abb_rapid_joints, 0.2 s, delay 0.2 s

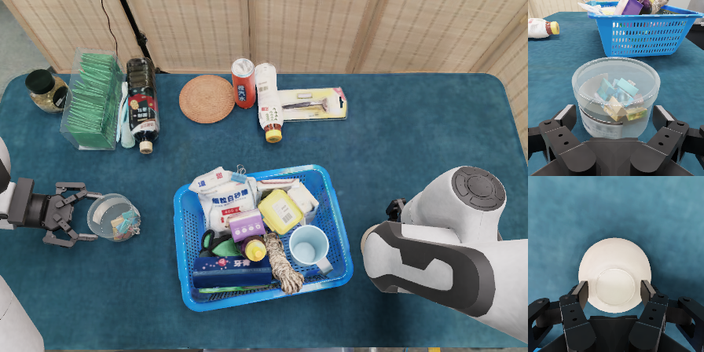R joints -2 -3 1 -166 -1 163 25, 342 -261 73, 0 0 -100, -95 -32 0, 59. L joints 20 42 29 -121 -55 87 129, 344 409 42, 8 -91 -40, -100 -9 0, 85. Camera 148 7 854, 38 3 -92, 9 -100 0
T_ROB_R: MoveAbsJ [-2.3,-3.0,0.6,-166.4,-0.9,163.3,25.5], vmax, fine, tool0;
T_ROB_R: g_MoveTo 59.5;
T_ROB_L: MoveAbsJ [20.5,41.8,28.7,-121.0,-54.7,86.7,129.3], vmax, fine, tool0;
T_ROB_L: g_MoveTo 84.9;

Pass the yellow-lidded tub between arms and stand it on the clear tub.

T_ROB_R: MoveAbsJ [-0.4,-14.7,0.0,-166.0,-0.7,151.0,17.5], vmax, fine, tool0;
T_ROB_R: g_MoveTo 23.5;
T_ROB_L: MoveAbsJ [22.9,39.6,31.0,-117.3,-50.7,81.8,126.9], vmax, fine, tool0;
